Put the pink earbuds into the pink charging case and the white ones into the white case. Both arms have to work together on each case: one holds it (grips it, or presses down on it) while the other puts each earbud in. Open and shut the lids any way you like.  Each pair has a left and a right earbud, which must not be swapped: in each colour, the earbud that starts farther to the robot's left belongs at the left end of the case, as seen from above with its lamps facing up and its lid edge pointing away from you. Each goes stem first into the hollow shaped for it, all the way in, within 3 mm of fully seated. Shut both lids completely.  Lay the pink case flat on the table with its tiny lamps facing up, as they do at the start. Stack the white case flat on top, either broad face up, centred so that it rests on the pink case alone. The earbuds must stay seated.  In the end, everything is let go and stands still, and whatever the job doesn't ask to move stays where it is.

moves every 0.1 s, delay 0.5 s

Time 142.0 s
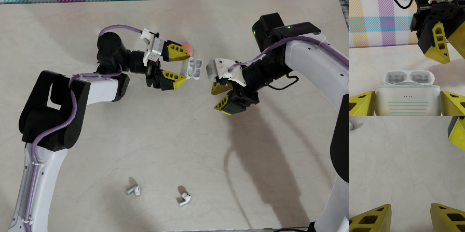C566 R521674341430569484486508599037 L506674363599498484484501401060

R471492479505492510500 L500497501
R465495474504490511500 L500497501
R472493481504493509500 L500498500
R472494483503494509500
R470496483502495509500
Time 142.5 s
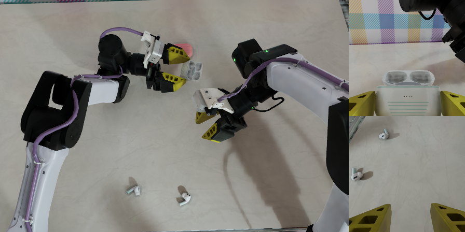C566 R513677325428562468468511594037 L506676363599499484484499401060

R464498477501493509500
R470496482501495508500
R471497486501496507500
R473499488500498507500
R473501487499497506500
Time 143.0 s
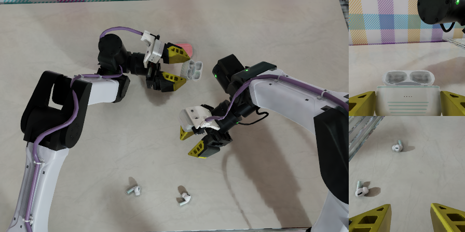C566 R504680315428557461457507590037 L506676363599499483483500401060

R474501486498497506500
R478501491498498505500
R484502494497499504500
R486503494497499503500
R487502494497499502500
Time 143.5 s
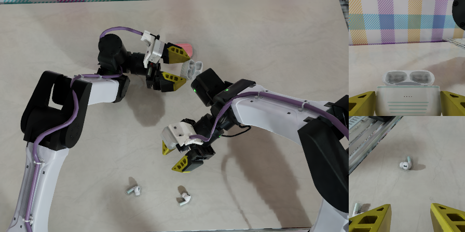C566 R494682306428553455449503586037 L506676363599499483483500401060

R487502493497499502500
R488502493497499502500
R488502493498499502500
R488503493497499502500
R490502494498499502500
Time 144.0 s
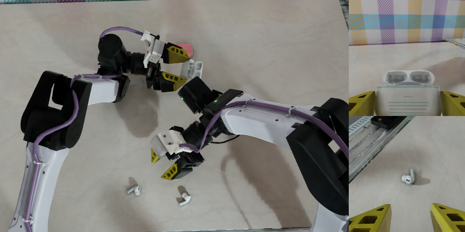C566 R488683303428550453446501584037 L506676363599499483483500401060

R493501496
R495500497
R495500498
R496500497
R496500497
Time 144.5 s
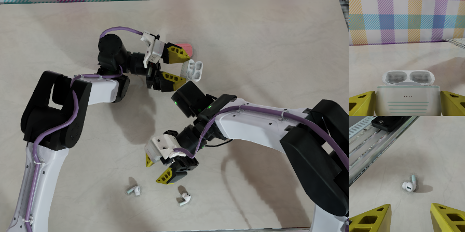C566 R485684300428549451444501583037 L506676363599499483483500401060

R496500497
R497500498
hold
hold
hold
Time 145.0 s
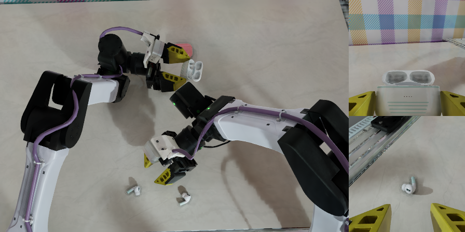C566 R484684300427548451444501583037 L506676363599499483483500401060

hold
R496506497
R491512494500501500500
R486518491
R483519492
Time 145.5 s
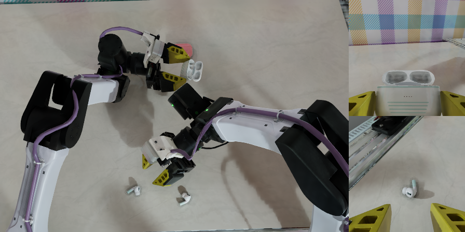C566 R484684300427547450444502583037 L506676363599499483483500401060

R482516497502503500500
R486511502503503501500
R488509504503504501500
R490509506504503500500
R490510505504503499500
R491510504504502499500
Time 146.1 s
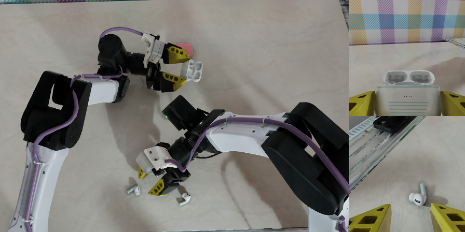C566 R481690294428546448443505582037 L506676363599499483483500401060

R492509504504502499500
R493509505504503499500
R493509505504503499500
R494508505504503499500
R496506505504502499500
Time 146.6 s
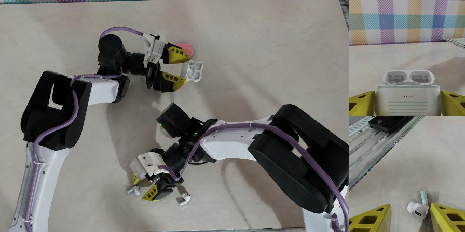C566 R477693293427545448444505583037 L506676363599499483483500401060

R497504506504502499500
R498503507505502499500
R498503507505502499500
R498503507504502499500
R498502505504502499500
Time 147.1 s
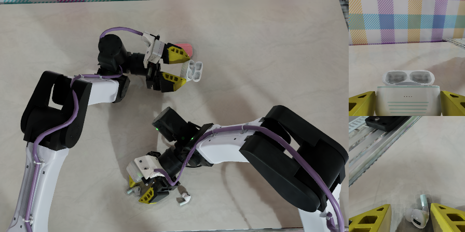C566 R475696292427545448444505583037 L506676363599499483483500401060

R499501504503501500500
R499500503
hold
hold
hold
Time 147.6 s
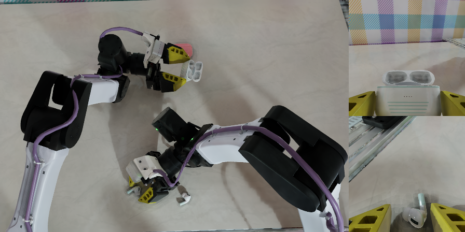C566 R475696292427546450445504583037 L506676363599499483483500401060

R500500501
R500501501
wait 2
R500501500500500500495
R500501500500500500495
R500501500500500500495
R500501499499500500495
R500501499499500500495
R500501499499500500495
R501501499499500500495
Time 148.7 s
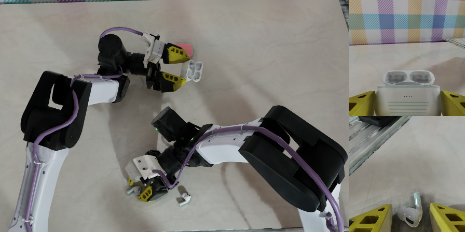C566 R474697293426547451446502584034 L506676363599499483483500401060

R501501498499500499495
R501501498499500499495
R501500498499500499495
R501501498499500499495
R501501498499500499495
